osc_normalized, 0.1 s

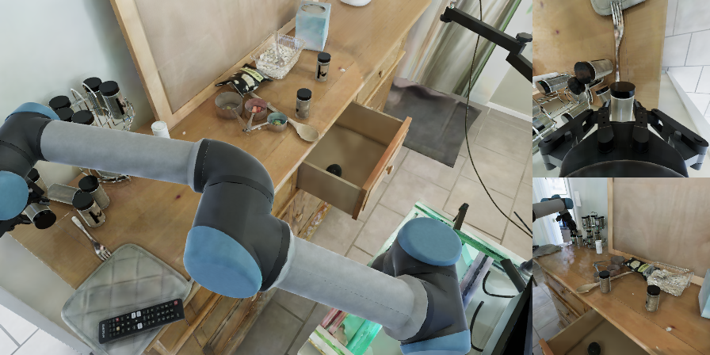R 686 508 376, 22 -37 -90, -4 92 -39, 40. Camera 3 480 1054, 42 -46 -78, -73 -68 0

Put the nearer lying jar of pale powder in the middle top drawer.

[0.000, 0.000, 0.000, 0.000, 0.000, 0.000, 0.98]
